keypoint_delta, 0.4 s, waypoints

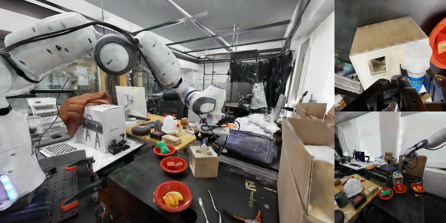R 208 346 709, -7 97 23, -99 -10 13, 24. Camera 558, 0 20 98, 100 0 0

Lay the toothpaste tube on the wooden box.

R510508507480497505528503499
